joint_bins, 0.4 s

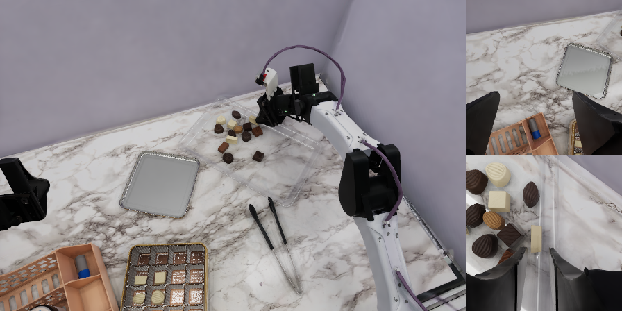R joints -5 155 136 -26 -36 -30, 652 -287 43, 64 53 -56, 63 -77 -1, 24. L joints -6 84 88 -29 5 2, 434 252 336, 89 -18 -42, -19 -98 1, 87. Camera 122 -9 765, 50 -18 -85, -33 -94 0

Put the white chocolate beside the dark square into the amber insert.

127 128 128 127 128 127 70 128 128 128 128 128 128 255
